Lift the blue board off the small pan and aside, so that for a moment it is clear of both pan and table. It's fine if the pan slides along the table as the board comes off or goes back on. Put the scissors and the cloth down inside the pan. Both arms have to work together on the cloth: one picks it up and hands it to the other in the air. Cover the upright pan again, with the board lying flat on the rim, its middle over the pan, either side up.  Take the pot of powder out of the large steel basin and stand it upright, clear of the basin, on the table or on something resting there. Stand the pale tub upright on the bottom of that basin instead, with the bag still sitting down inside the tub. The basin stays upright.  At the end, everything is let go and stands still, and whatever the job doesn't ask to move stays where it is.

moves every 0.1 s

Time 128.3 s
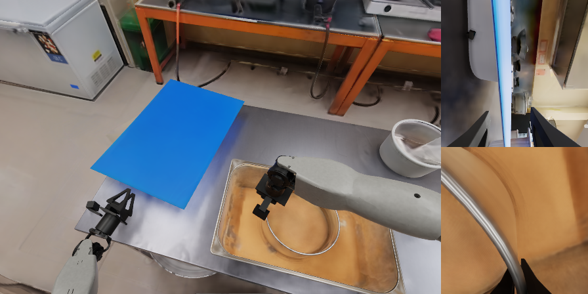C555 R543687320500600500417500556006e634610267 L418685327537504593501400504038e428643180 E500555

L483455470489501504500
R499502499 L483440474489501505500e473473458
R499502499 L484440475489501506500e467469462
L488453479491502506500
L491466483494502504500
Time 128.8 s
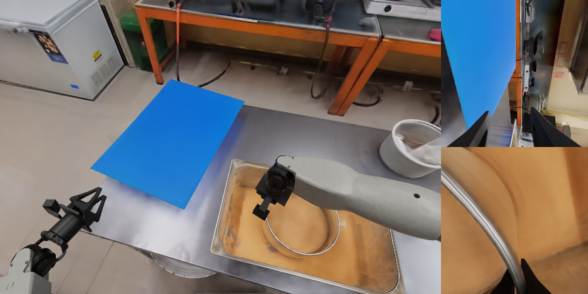C555 R543687320501600500417501556006e634611267 L409658316537523590509403521038e418632163 E500555

L498489490495501502500
L502498496
L502502499
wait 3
R499491500
R499481500
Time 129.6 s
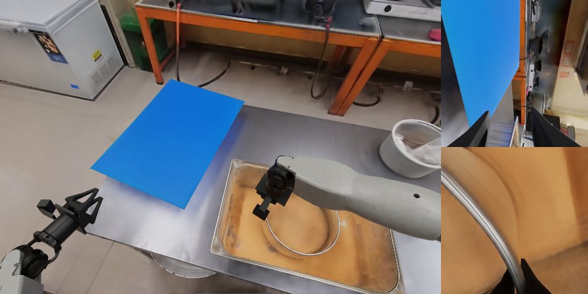C555 R543687320501600499417501556006e634610267 L408657314537526589510404524038e416630161 E500555

R500465499
R500449501
R500434508
R505425513503500498495
R508423514503500498494
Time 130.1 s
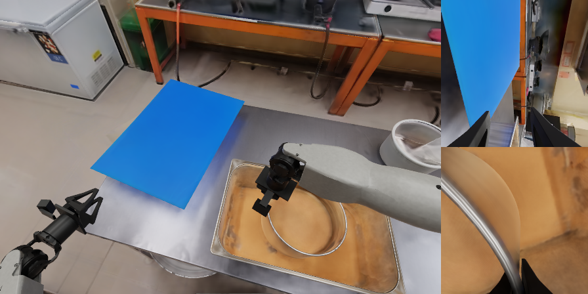C555 R540666318499600498417500556007e637604270 L408657314537526589510404524038e416630161 E500555

R507425511
R510432505e514462516
R514437502e517459514
R528445501502502498494e526458502
R540452502503506497494
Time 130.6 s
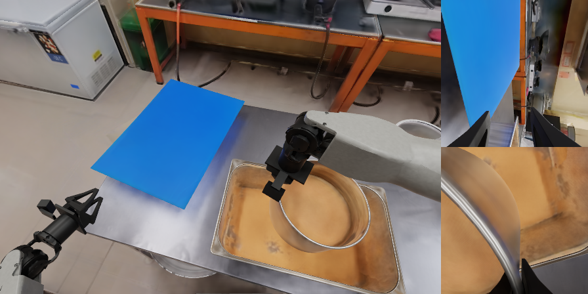C555 R544641317497600498418499557007e644590273 L408657314537526589510404524038e416630161 E500555

R555470499502509497494
R563484492500510497494
R569491486499510498494e545466453
R572492484499510497494e544464447
R575489486500511498494e542462442
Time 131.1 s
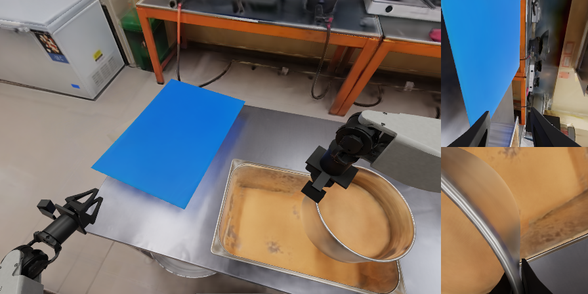C555 R568638313498600498427500568007e661579257 L408657314537526589510404524038e416630161 E500555

R580486488501512498494e539462437
R584488487501513498494e536460432
R587489483501514497494e533459428
R590491480500514497494e529457425
R593491478499514497494e524455425
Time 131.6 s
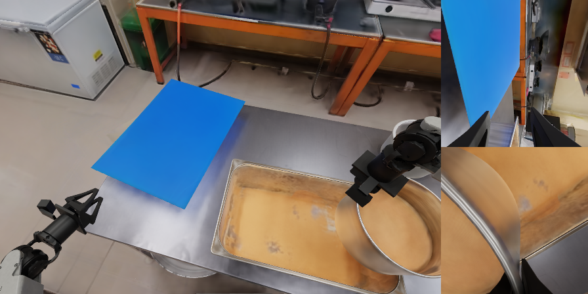C555 R591638309498600500437499578007e672568238 L408657314537526589510404524038e416630161 E500555

R595490478500514497494e519452426
R597489479500515497494e515452427
R599487481500516498494e510452430
R600487482501516497494e506453435
R598491479500515497494e502455442
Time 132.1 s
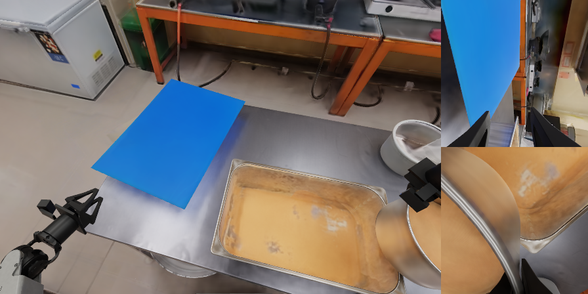C555 R624637303497600501452497588007e678551213 L408657314537526589510404524038e416630161 E500555

R596494475498515497494e499458449
R591492475497514497494e497463457
R582489481499513496494
R568495487500511496494
R555502490500510497494
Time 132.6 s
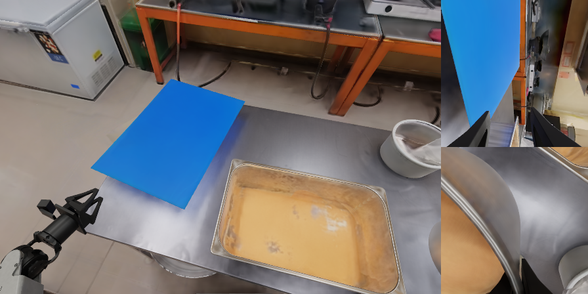C555 R660640295499600501472499596007e677539198 L409657314537526589510404524038e416630161 E500555

R538516491499506499494
R528526492
R518538497
R511546500
R505550502
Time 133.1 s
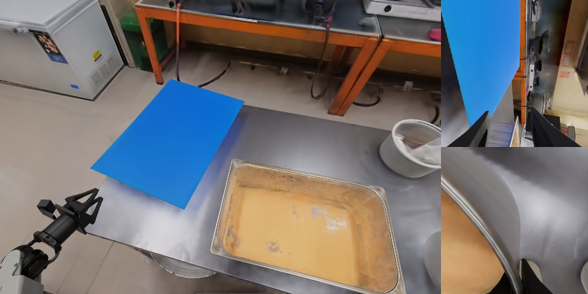C555 R668658292498600501475499597007e678543201 L408657314537526589510404524038e416630161 E500555

R503551501
R505545501
R507540501
R509528502498500497494
R509520502499500497494
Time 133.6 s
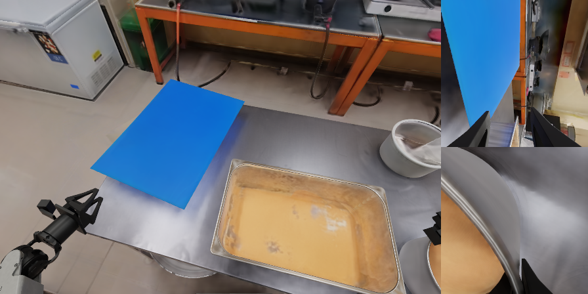C555 R666684291498600500475500597006e677556212 L408657314537526589510404524038e416630161 E500555

R508513502
R508512502
R507507499
R504501499
R504498500
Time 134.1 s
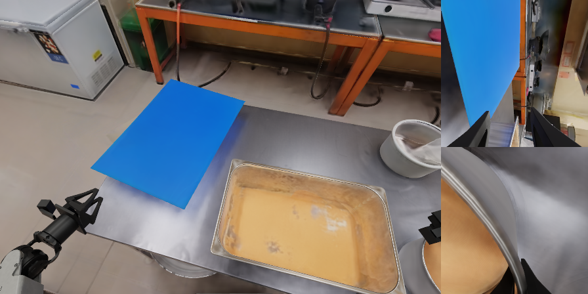C555 R668688293499600499475500597006e677559214 L408657314537526589510404524038e416630161 E500555

R504498500
R503499499
R504499499
R503499500
R503499499
R503499499
R503499500
R502500500
R502500500
hold
R501500500500500500532
R501500500500500500532
R500501500499500500523
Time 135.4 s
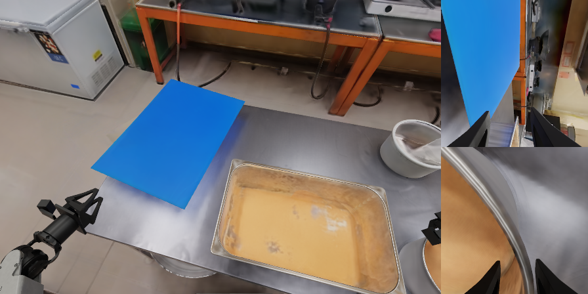C555 R669687292500600500475500597031e677558214 L408657314537526589510404524038e416630161 E500555

R497502501500500501505
R495502502
R497502501
R498502501
R498491500
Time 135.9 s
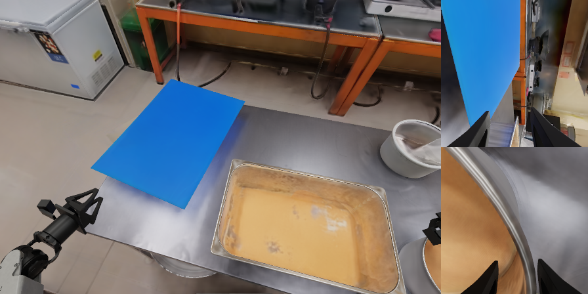C555 R670687292500600499475501597035e677558213 L408657314537526589510404524038e416630161 E500555

R499480500
R498464501
R503452503
R502443507501506501500
R498441509502510502500
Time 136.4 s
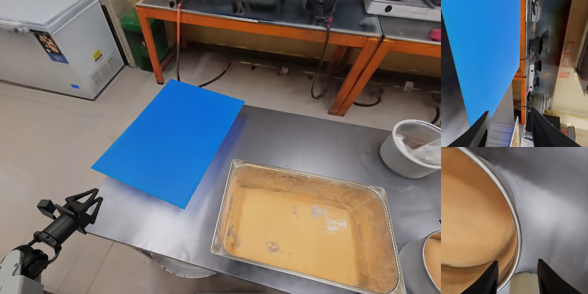C555 R668667293498600499480501598035e678549207 L408657314537526589510404524038e416630161 E500555

R496446519504514503500
R497452526505516504500
R503471539511517503500
R507487550516517503500
R510500552517518503500
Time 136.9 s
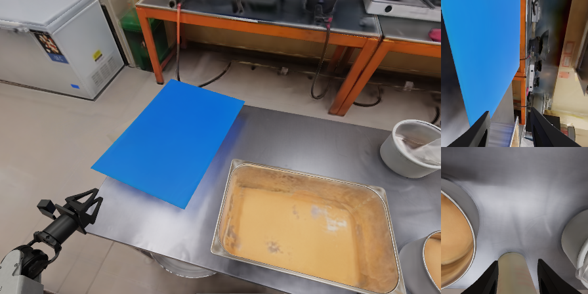C555 R669649310494599516507484599035e678545204 L408657314537526589510404524038e416630161 E500555

R509505553517518503500
R508511550512518505500
R510512549508518507500
R512516547501519509500
R512519544496520512500
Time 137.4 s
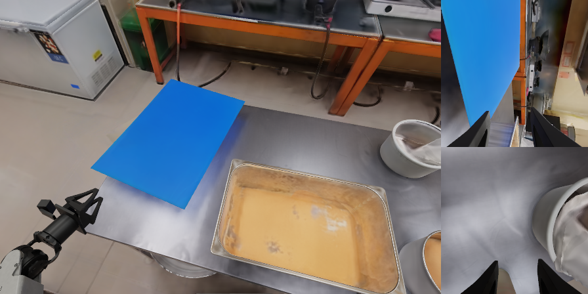C555 R676655335494594534546473585035e677557218 L408657314537526589510404524038e416630161 E500555

R513521544494520513500
R512521542495519512500
R506514527497512507500
R506515525496511507500e488529527
R503510517497508507500e490524519
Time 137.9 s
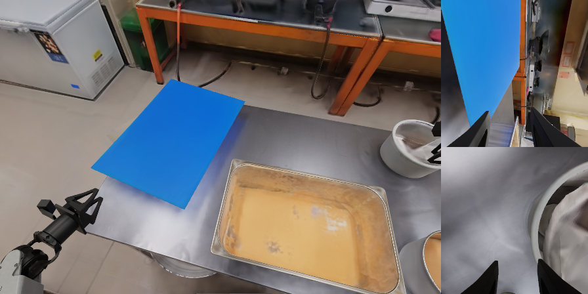C555 R680659352486594531569487571035e672570235 L408657314537526589510404524038e416630161 E500555

R515518523496515508500e485530529
R509526510494511506500
R500524513495508506500
R498514519497508507500
R503507515499506504500
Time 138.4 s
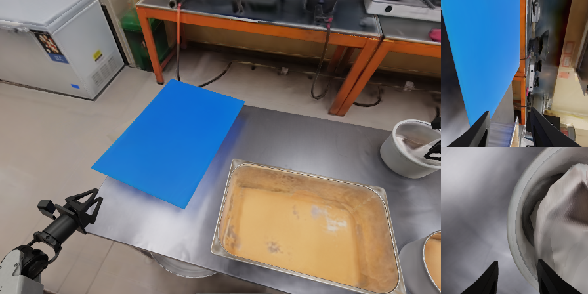C555 R686668358482595526582500558035e666579246 L408657314537526589510404524038e416630161 E500555

R500501508
R497500502
hold
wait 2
R498508502499500499500
R496515504497500498500
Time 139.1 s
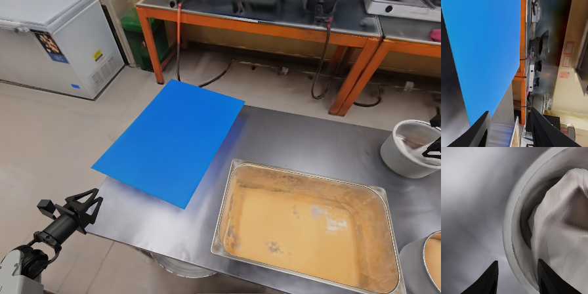C555 R686668360482595526582500557035e664581249 L408657314537526589510404524038e416630161 E500555

R493524506495500496500
R485532509494500496500
R483531509496499498500
R486527508
R494523506
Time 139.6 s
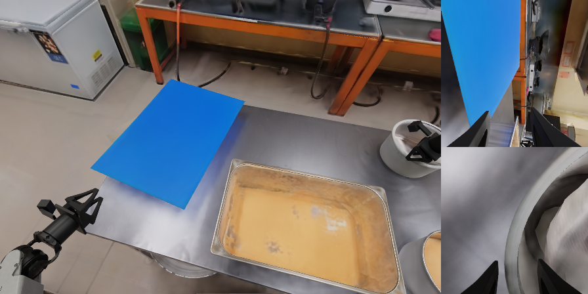C555 R681681364485597520582501557035e658587257 L408657314537526589510404524038e416630161 E500555

R498522503
R500515501500500500465
R498509499499500500465
R499505498499500500480
R499504498500500500495
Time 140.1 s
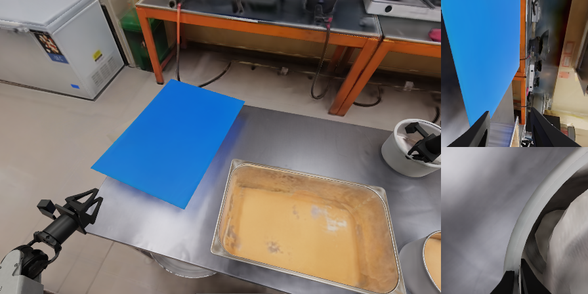C555 R682684365487597521582498557005e655589259 L408657314537526589510404524038e416630161 E500555

R499504496
R499504496
R497504497
R498504497
R499504497
R498503498
R499503497
R499503498
R499502498
R499502498
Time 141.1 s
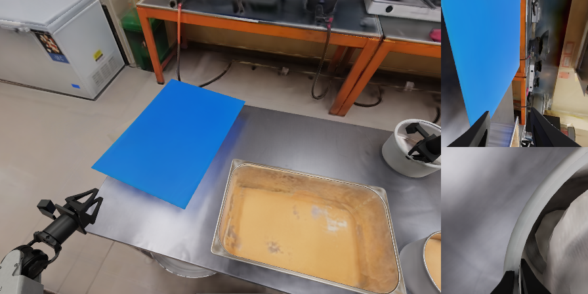C555 R682684365487597522582499557005e656589258 L408657314537526589510404524038e416630161 E500555

R499502499
R499502499
R499502499
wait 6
R500491499
R500482499
R499465497500497500496
R503448497501495499496
R507436494503490498496
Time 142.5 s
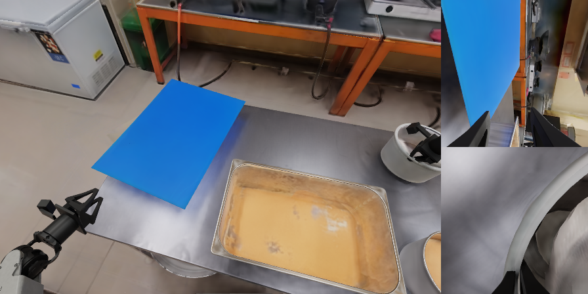C555 R677676358482598513579506561004e661583252 L408657314537526589510404524038e416630161 E500555

R509428494506486498497
R509425495507484497498
R511422497508485495498
R508426496508486496498
R502431494508485497498e514475472
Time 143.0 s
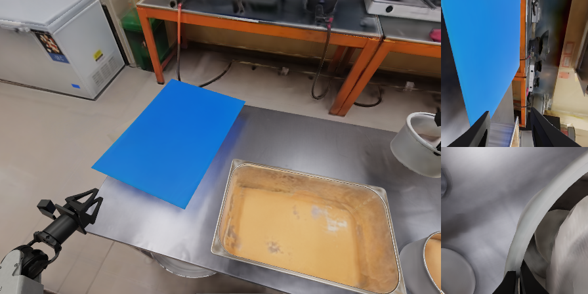C555 R675652348478597507562508578003e671570241 L408657314537526589510404524038e416630161 E500555

R492443489508484497498
R484456484508483497498
R475471476506481497498
R470477475506481497498
R466480475507482498498
